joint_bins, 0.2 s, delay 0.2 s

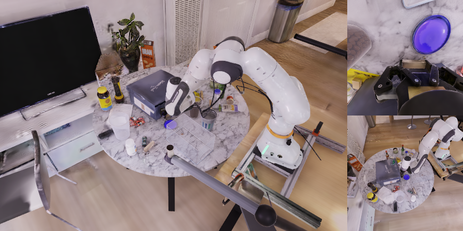R joints 29 48 -18 -114 25 171 17, 623 73 6, 22 -9 -97, 39 92 0, 75. Camera -80 898 1074, 45 -55 -70, -78 -63 0

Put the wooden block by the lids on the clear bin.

135 116 122 118 127 125 130 102
